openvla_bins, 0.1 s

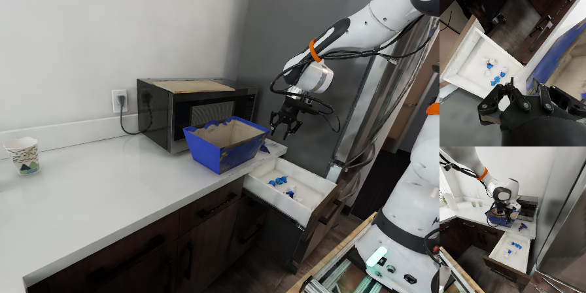R 266 -48 964, -30 88 35, -94 -33 1, 54. Camera 496, 13 -90 -43

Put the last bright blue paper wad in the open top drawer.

114 123 120 124 132 130 157
